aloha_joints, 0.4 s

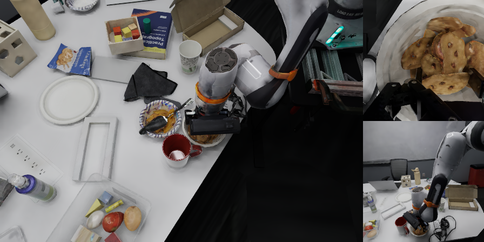R joints 47 44 -4 -117 7 163 119, 430 376 27, 2 0 -100, 99 13 2, 64. Camera 479 749 785, 3 -45 -89, -100 -9 1
[0.819, 0.777, -0.078, -2.039, 0.114, 2.853, 2.070, 0.74]

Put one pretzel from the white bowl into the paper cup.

[0.824, 0.775, -0.082, -2.040, 0.112, 2.844, 2.073, 0.74]
